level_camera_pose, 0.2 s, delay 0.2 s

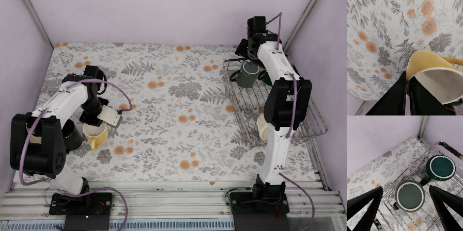R 368 775 745, 31 80 52, 84 3 -55, 93. L -235 842 464, 1 100 7, -28 7 -96, 6. Camera 939, 4 86 51, 100 -4 0
R592694436531580552584503445093 L441710366501600507472507404006

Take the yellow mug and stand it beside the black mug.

R592696432532583546583499445093 L441714365502600507469507405000
